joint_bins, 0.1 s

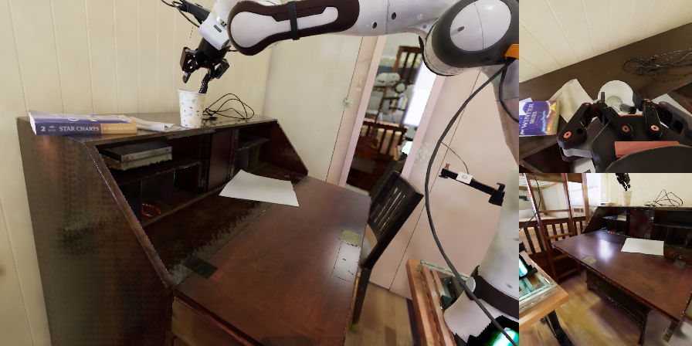R joints -4 29 2 -71 -18 139 -146, 856 -80 395, 61 -23 -76, -42 -91 -6, 61. Camera 347 590 417, 33 -88 -33, -91 -40 15

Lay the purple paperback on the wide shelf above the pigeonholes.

129 119 129 121 127 125 130 175
